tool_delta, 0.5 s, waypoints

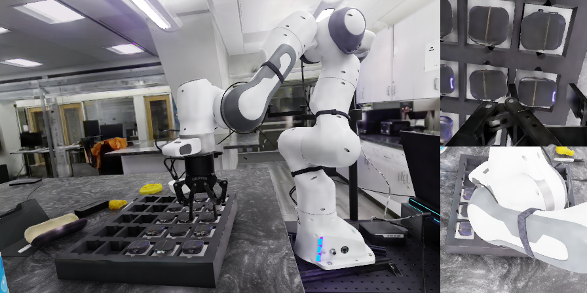R -64 258 605, -1 100 -1, 100 1 -7, 56. Camera 349, -1 13 99, 100 8 0

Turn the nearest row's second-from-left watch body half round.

R485498522499501502499
